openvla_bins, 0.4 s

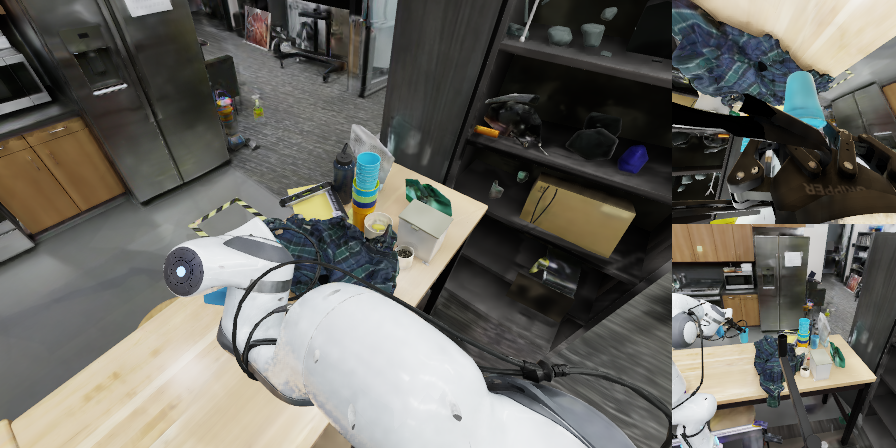R -173 62 765, 12 -1 99, -98 -13 12, 73. Camera 904, 1 -68 -73

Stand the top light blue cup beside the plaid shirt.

106 160 124 128 131 131 172
